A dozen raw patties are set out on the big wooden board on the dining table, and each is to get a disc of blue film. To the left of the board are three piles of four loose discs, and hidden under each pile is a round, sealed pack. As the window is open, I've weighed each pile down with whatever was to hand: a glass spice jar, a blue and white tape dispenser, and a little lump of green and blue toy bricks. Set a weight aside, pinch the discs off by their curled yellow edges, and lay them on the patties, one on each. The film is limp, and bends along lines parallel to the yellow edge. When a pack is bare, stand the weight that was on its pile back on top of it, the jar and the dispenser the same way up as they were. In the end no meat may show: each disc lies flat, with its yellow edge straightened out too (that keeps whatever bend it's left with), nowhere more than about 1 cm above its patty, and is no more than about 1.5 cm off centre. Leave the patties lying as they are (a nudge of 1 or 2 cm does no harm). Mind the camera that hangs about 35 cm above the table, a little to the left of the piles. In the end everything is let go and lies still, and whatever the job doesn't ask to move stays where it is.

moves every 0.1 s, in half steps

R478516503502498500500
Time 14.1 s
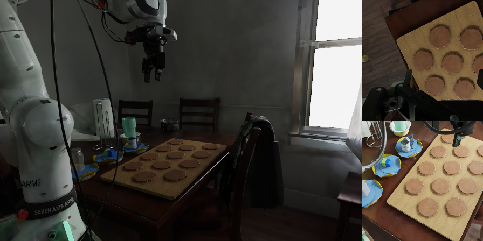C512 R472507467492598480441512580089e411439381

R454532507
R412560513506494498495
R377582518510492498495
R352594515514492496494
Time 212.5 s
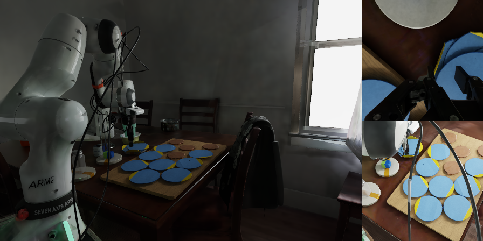C512 R427591538500600501464499593035e428464435

R508500492498394498500
R508502494498394498500
R508502496496392498500
R508504498496392498500
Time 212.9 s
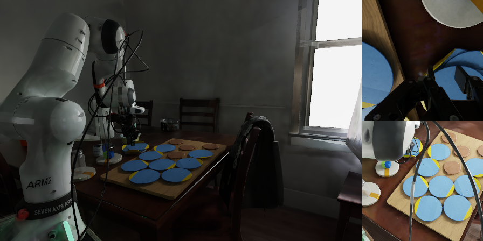C512 R427591537500600501422500563035e431463434

R506506500498392500500
R506508502498394500500
R506512504498394500500
R506512504498392500500
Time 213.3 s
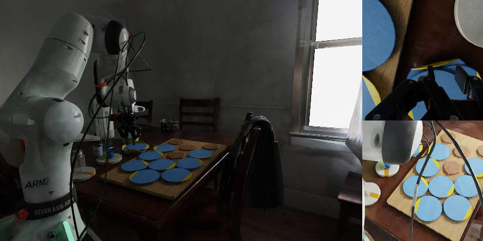C512 R427590536500600501401500515035e434463433

R506512506498392500500
R506512506498392500500
R506510508498394500500
R506510510498394502500
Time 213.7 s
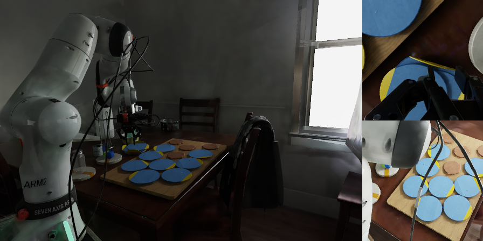C512 R427590535501600500407501463035e437464433

R506510512498394502500
R506510512498392502500
R507508516500392502500
R507510518500394502500
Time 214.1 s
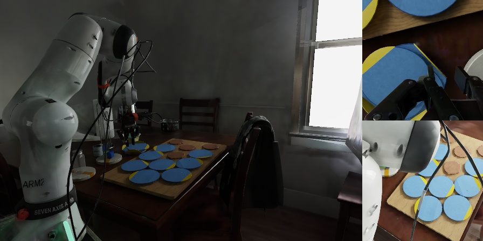C512 R427591535501600500438500421035e441465432

R507512518500394502500
R509516518500400502500
R507518520500406502500
R507524520500430502500
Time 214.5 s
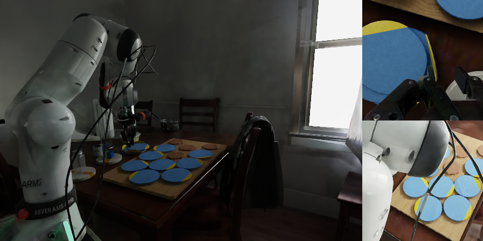C512 R427592534501600500482500402035e445467432

R507532520498452502500
R507538520498472502500
R505542520500482504500
R505532522500490504500
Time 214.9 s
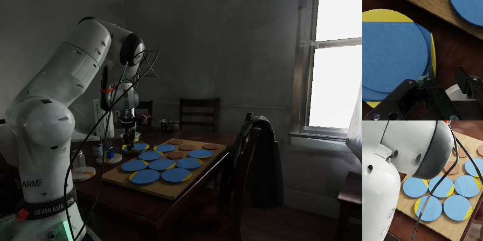C512 R427596534501600499496499400035e446470434

R507522524502492502500e503524518
R509514526502494502500e501518516
R509510526502494502500
R509508526
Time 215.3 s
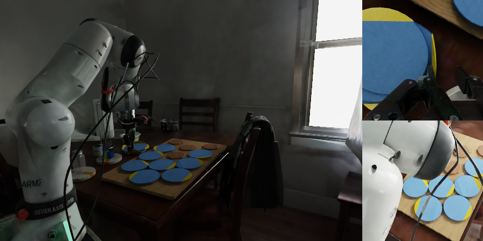C512 R427597534500600499497499400035e447471434

R507510524
R503510520
R498510514
R496506508
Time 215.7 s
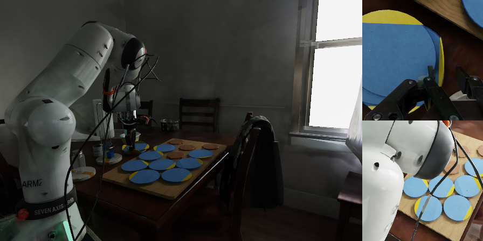C512 R428598537500600499499499400035e447472436

R496502504
hold
R498496498
R500496498
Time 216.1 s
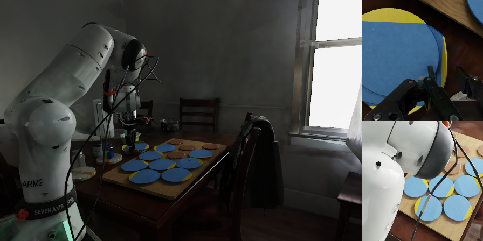C512 R428598537499600499499499400035e447473436

R500496496
R500496496
R502496496
R502496496
R502496496
R502496496
R502498496
R502498496
R502498496
R502498496
R502500496
R500500496
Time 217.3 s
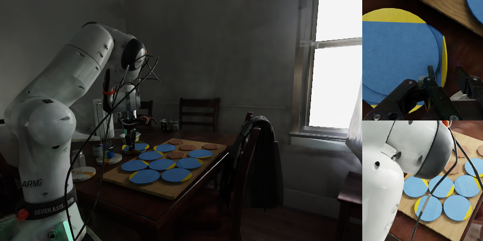C512 R428598537499600500499500400035e447473436

R500500496
hold
hold
hold
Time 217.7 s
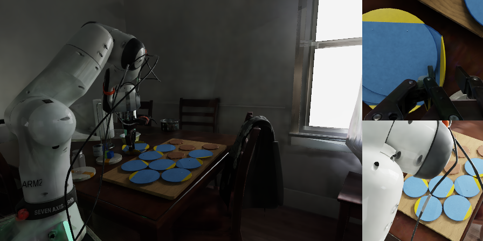C512 R428598537499600499499499400035e447473436

hold
hold
R500500500502500500465
R500500500500500500465
R500500500500500500468
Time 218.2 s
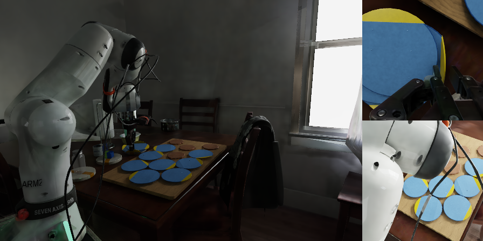C512 R428598537499600500499500400016e447472436

R500500500500500498479
R500500500500500498489
hold
hold
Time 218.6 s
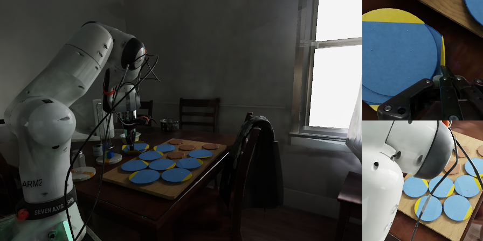C512 R428598537499600500499500400001e447472436

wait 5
R494500502500510500498
R490500502500518500498
R482500503500532500498
R476500505500542500498
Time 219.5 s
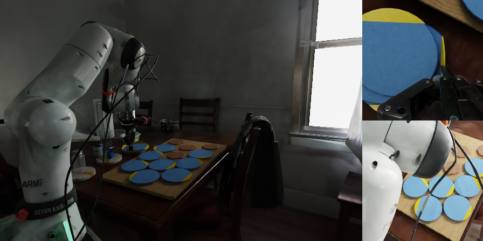C512 R426598537500600500490500400001e446472436

R472500507500548500498
R468500509500552500498
R468500513500554502499
R468500515500554502499
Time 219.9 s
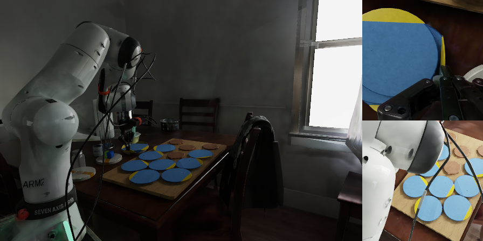C512 R422598537501600499467500406001e442472437

R473500519502554502499
R475500523502556502499
R475500527500556502499
R475500529500556502499
